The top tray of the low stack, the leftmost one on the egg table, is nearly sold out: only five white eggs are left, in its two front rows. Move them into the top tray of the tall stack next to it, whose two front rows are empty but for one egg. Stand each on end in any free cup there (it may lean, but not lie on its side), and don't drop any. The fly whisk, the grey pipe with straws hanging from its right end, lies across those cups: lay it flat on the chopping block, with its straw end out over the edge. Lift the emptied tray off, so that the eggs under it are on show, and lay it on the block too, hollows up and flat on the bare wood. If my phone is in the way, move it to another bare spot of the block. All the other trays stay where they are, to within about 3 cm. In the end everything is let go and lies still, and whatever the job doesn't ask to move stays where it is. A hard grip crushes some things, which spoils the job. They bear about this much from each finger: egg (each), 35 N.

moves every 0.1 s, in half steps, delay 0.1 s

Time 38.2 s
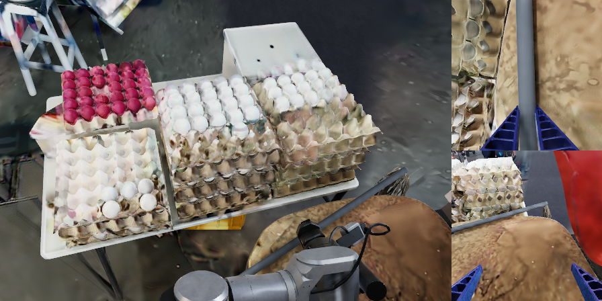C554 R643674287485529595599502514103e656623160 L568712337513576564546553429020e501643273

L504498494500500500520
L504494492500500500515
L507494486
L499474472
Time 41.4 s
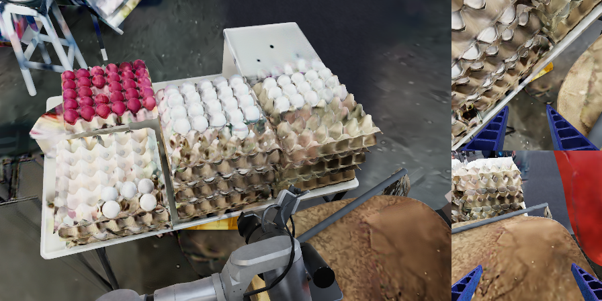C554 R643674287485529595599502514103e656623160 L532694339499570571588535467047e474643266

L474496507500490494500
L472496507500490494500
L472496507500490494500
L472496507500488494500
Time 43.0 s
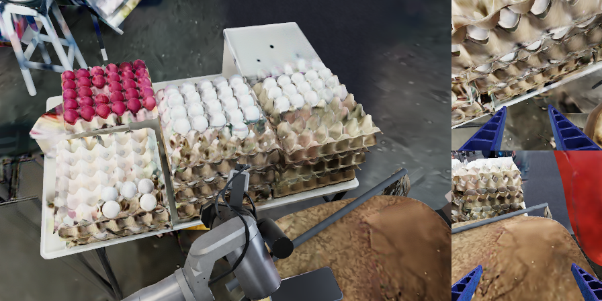C554 R643674287485529595599502514103e656623160 L511691346490569571598518496051e466644260

L472500505500490494500
L468500507500488494500
L470500507500490494500
L472498507500492496500
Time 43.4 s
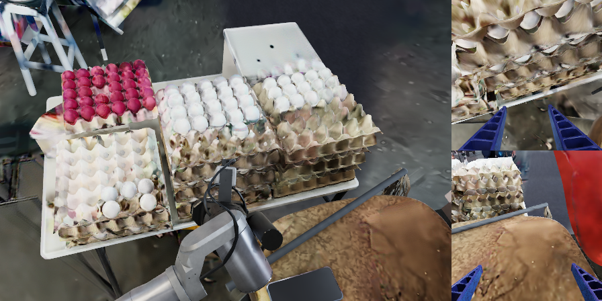C554 R643674287485529595599502514103e656623160 L505690348488570571599513503051e464643259

L472500505500492496500
L472500505500490494500
L468502505500490496500
L470502507500492496500
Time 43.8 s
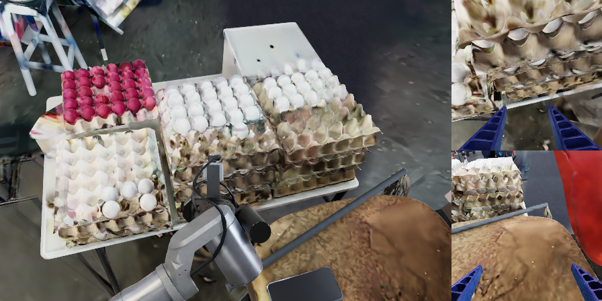C554 R643674287485529595599502514103e656623160 L500690349486570570599510510051e462643258

L474502505500492496500
L472502503500492496500
L470502503500494496500
L468504505500492496500
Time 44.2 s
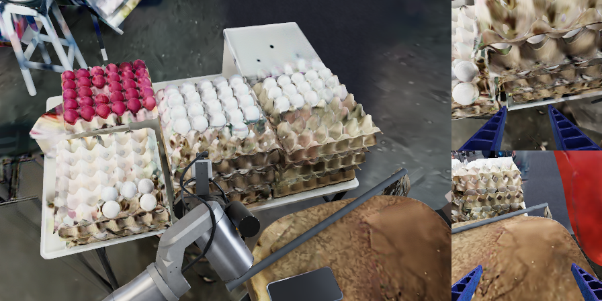C554 R643674287485529595599502514103e656623160 L495690351485570570599507515051e461642257

L468504505500492496500
L474504503500494498500
L472504503500494498505
L470504503500496496505
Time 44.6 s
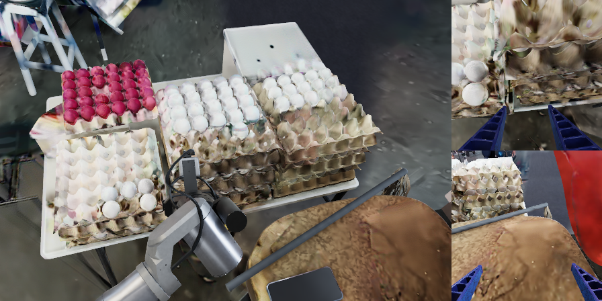C554 R643674287485529595599502514103e656623160 L489690352483570569598504519052e459641256

L466504504500494498500
L468506501500494498500e496504490
L474504503
L474506501500496498500
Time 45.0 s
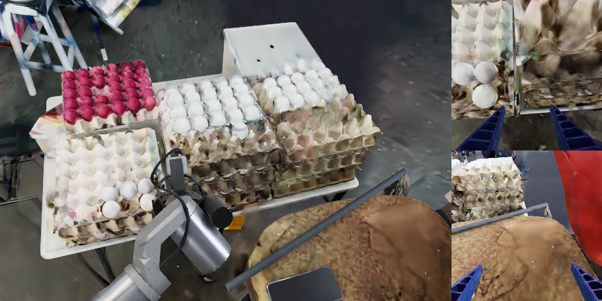C554 R643674287485529595599502514103e656623160 L484690353482570569597502523055e457641254

L472506501
L468508501498496498500
L468508501
L472506501500498498500
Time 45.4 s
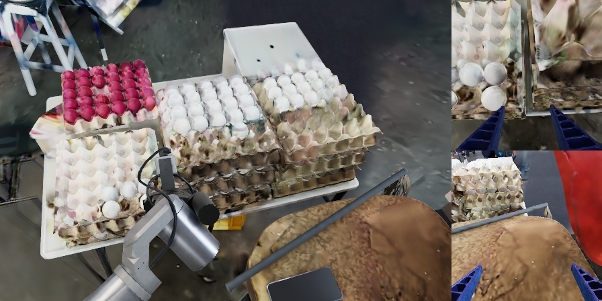C554 R643674287485529595599502514103e656623160 L478691354482570569597501525055e455641253

L474508499
L474508499
L474508499498498500500
L476508499
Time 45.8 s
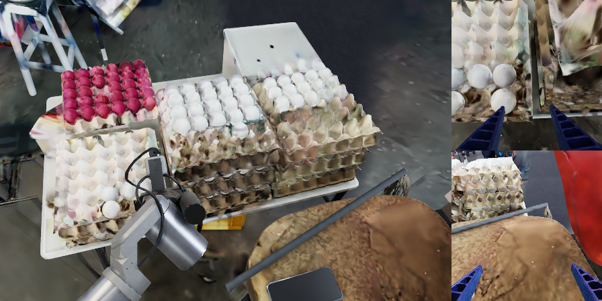C554 R643674287485529595599502514103e656623160 L473693354482570569597500526055e453640251

L480506499
L482508499
L484506501500498500500
L484506499
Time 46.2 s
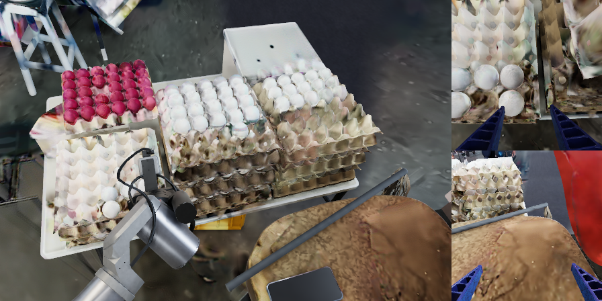C554 R643674287485529595599502514103e656623160 L470694354482571568597500526055e452639250

L486504499
L486504499
L488504499
L488504499
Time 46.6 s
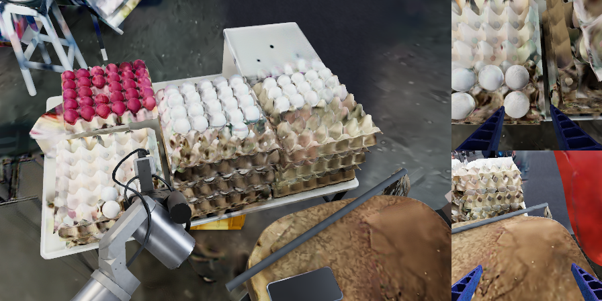C554 R643674287485529595599502514103e656623160 L468694354481570568596500527055e451639249

L488504499
L488504499
L488506499
L488506499
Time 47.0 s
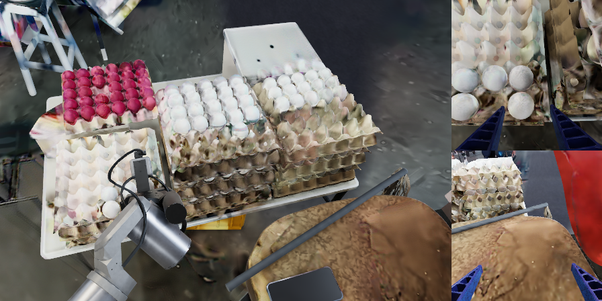C554 R643674287485529595599502514103e656623160 L466695354481570568596500527055e451639249

L488504499
L488504499
L488504499
L488504499
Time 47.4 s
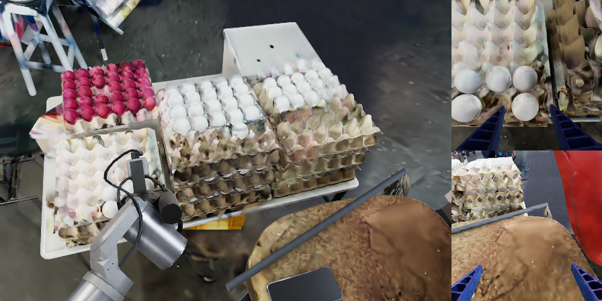C554 R643674287485529595599502514103e656623160 L464696354481570568596500527055e450638248

L492502498
L496502498e504508496
Le504508496
hold
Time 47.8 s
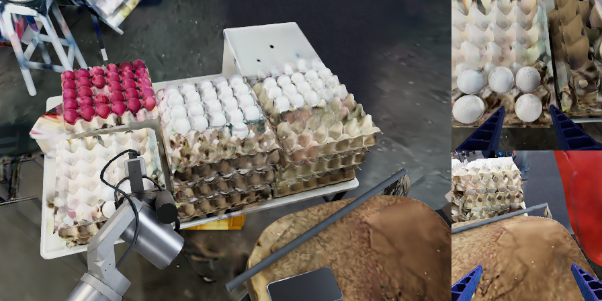C554 R643674287485529595599502514103e656623160 L463696354481570568596500527055e450639248

L498502498
L498502498
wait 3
L500510502
L500518504
L502518504
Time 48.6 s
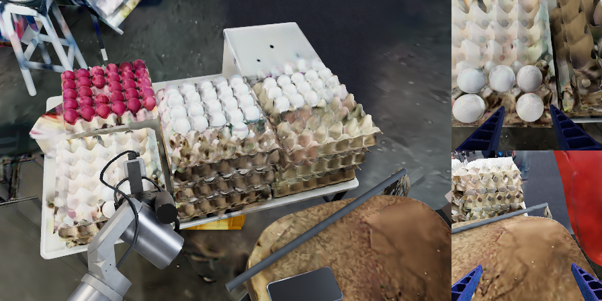C554 R643674287485529595599502514103e656623160 L462697354481571568596500527055e451640248

L502514506
L502512506
L504512506
L504508504
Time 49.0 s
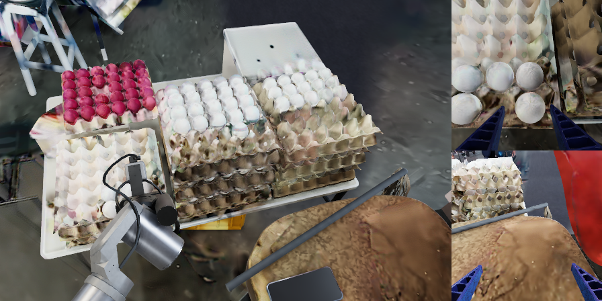C554 R643674287485529595599502514103e656623160 L462701355481571568596500527055e452641248

L502508504
L502508504
L502508504
L504506506
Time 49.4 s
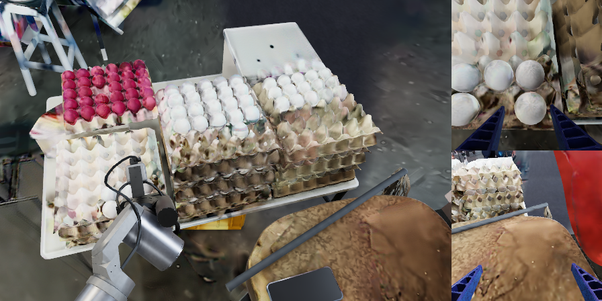C554 R643674287485529595599502514103e656623160 L462703355481571568596500527055e453642248

L502508504
L504508504
L502508504
L504508504
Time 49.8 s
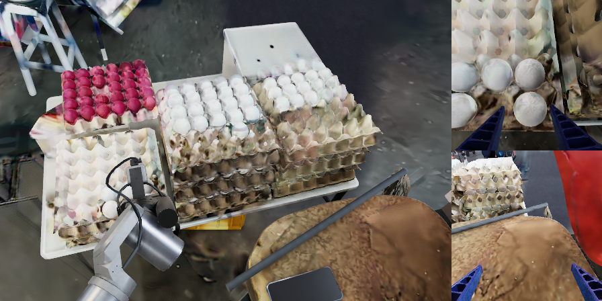C554 R643674287485529595599502514103e656623160 L462705355481571568596500527055e454642248

L502506504
L504508504
L502508506
L504504504
